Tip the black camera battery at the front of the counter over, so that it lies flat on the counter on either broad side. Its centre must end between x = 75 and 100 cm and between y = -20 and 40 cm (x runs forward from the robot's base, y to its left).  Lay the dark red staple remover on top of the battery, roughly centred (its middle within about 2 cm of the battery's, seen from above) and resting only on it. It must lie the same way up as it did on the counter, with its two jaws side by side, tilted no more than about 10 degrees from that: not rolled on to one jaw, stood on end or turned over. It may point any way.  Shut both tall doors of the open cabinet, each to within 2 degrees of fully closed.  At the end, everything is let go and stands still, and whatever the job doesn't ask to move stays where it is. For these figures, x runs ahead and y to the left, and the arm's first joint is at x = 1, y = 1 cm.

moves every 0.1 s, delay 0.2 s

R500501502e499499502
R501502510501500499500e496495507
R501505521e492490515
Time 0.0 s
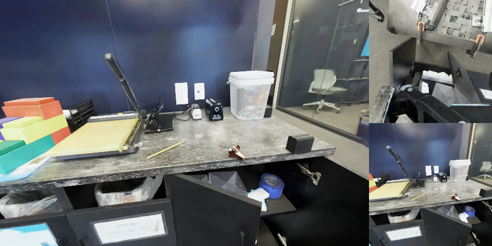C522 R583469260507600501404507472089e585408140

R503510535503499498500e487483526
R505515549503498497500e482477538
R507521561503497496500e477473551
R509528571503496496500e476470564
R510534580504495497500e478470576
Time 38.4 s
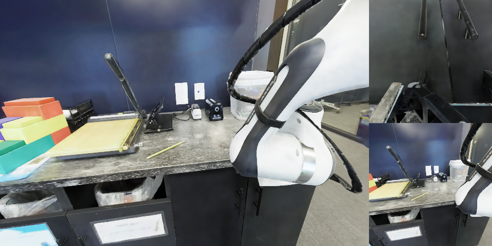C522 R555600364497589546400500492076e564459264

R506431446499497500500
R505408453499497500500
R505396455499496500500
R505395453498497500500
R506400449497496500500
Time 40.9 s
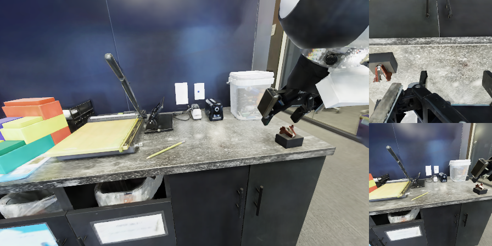C522 R558538340495588548400499491076e567408229

R499501503
R500501503
R500501503
R500501503
R500501503
R500501503
R500501503
R500501503
R500502502
R500502501
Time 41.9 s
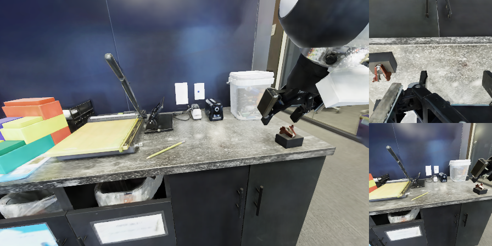C522 R557538340495588548400499491076e567408229

R500502501
hold
hold
hold
hold
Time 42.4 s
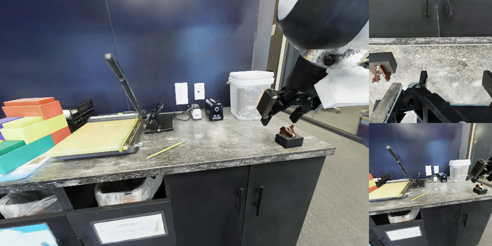C522 R557538341495588548400499491076e567408230

hold
hold
hold
hold
hold
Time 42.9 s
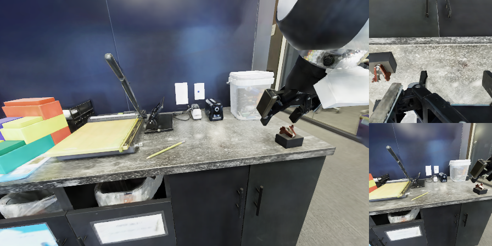C522 R557538341495588548400499491076e567408230

done
